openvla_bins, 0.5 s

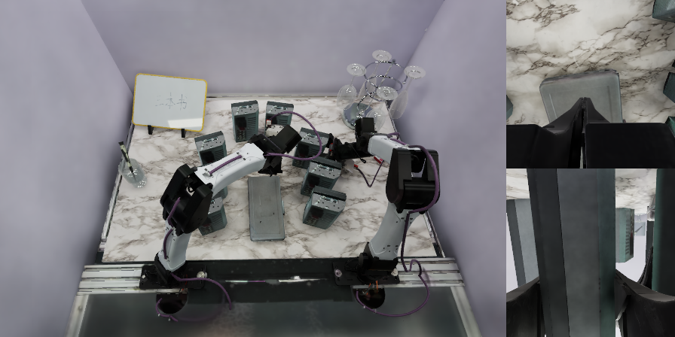R 222 -66 1014, -76 11 64, -29 82 -49, 59. L 51 3 961, 2 -1 100, 100 9 -2, 3. Camera 940, 1 -50 -87

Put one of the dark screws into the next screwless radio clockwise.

128 128 128 128 128 128 136 154 97 105 188 141 126 0
